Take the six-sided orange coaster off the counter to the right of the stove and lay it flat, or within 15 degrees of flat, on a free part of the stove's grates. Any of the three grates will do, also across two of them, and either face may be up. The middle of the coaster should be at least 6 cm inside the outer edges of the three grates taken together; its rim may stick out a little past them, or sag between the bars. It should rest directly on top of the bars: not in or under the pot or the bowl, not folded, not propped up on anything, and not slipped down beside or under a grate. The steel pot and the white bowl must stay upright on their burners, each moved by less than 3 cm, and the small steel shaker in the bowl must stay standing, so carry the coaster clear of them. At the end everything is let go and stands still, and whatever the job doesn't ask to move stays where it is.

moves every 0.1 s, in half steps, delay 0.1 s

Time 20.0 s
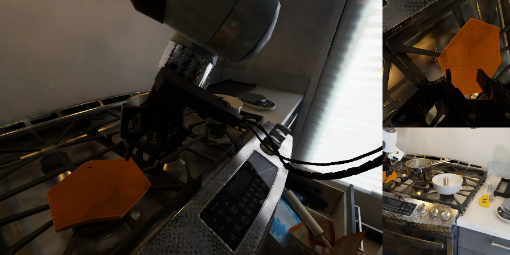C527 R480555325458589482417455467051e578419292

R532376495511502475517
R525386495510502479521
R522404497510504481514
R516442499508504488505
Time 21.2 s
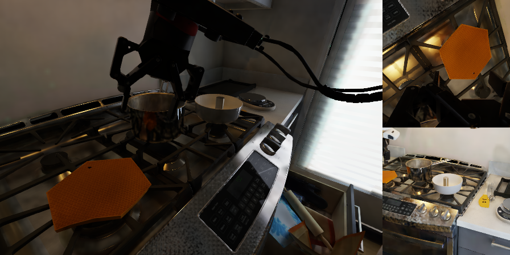C527 R485533324471595488412469465080e590412278

R497504503
R497504505
R497502503
R495502503
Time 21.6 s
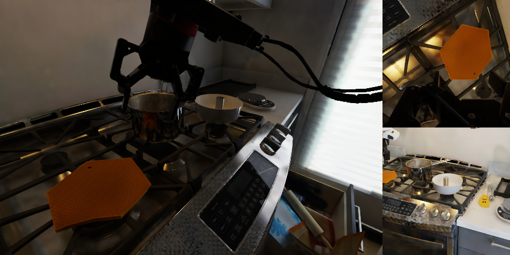C527 R485533324472595488411469465080e590412278

R495500503
R495498503
R495498503
R495498503
R496500501
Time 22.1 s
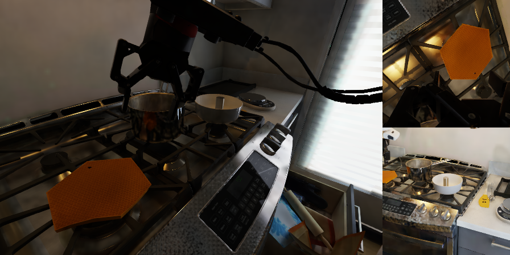C527 R485533325472595488411469465080e590412278

hold
hold
hold
hold
